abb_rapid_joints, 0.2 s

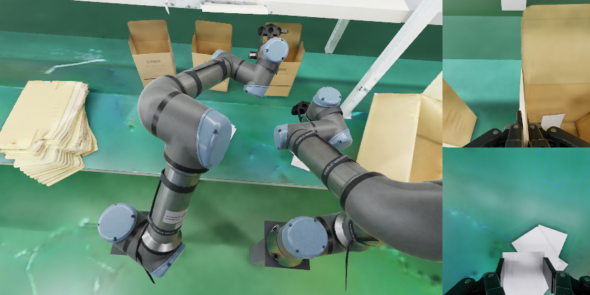R joints -77 -85 -134 -51 90 -3, 390 -333 74, 0 -1 -100, 26 -97 1, 52. L joints -118 -126 -78 -25 111 -23, 730 -154 227, 71 2 -70, 3 -100 0, 3. Camera -120 -22 955, 47 1 -88, 7 -100 2
T_ROB_R: MoveAbsJ [-77.4,-85.4,-133.7,-51.2,89.6,-2.8], vmax, fine, tool0;
T_ROB_R: g_MoveTo 51.9;
T_ROB_L: MoveAbsJ [-118.3,-126.3,-77.8,-25.1,110.9,-22.5], vmax, fine, tool0;
T_ROB_L: g_MoveTo 2.9;

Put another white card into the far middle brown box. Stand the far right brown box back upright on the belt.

T_ROB_R: MoveAbsJ [-77.4,-85.4,-133.7,-51.2,89.6,-2.7], vmax, fine, tool0;
T_ROB_R: g_MoveTo 41.7;
T_ROB_L: MoveAbsJ [-117.7,-128.3,-76.3,-24.4,110.6,-21.9], vmax, fine, tool0;
T_ROB_L: g_MoveTo 0.0;
